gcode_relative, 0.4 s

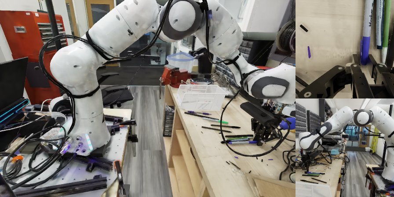R 731 -9 14, 0 0 -100, -5 100 0, 20. Camera 209 -485 469, 3 89 -45, 100 -2 2

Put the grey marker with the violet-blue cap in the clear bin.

G91 G1 X-23.5 Y0.4 Z-0.1 A0.0 B0.0 C0.1 S19.6
